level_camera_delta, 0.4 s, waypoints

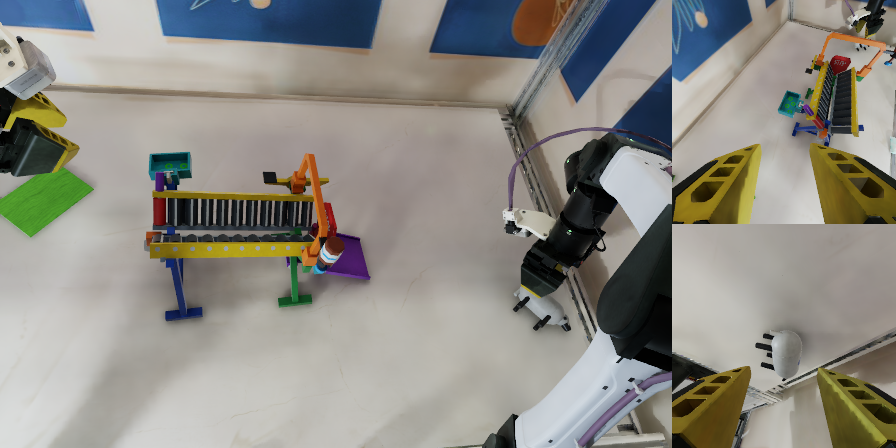R 430 628 318, 5 97 -24, 75 12 65, 66. L -273 418 366, 63 66 40, 53 0 -85, 46. Camera 699, 10 84 54, 99 -12 0

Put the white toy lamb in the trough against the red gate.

R512506489498497495501 L500500500500500500499
